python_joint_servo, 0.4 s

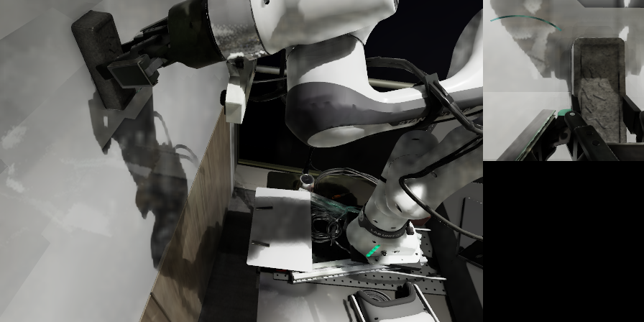R joints -18 -32 30 -124 -10 162 26, 575 168 728, 93 -3 -36, 3 100 -1, 45. Camera 343 506 936, 10 -66 -75, -99 -16 0
arm.servo_j([-0.312, -0.563, 0.515, -2.159, -0.169, 2.826, 0.449])
arm.gripper.move(0.045)

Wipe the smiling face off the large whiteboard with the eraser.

arm.servo_j([-0.330, -0.560, 0.509, -2.301, -0.182, 2.973, 0.468])
arm.gripper.move(0.005)
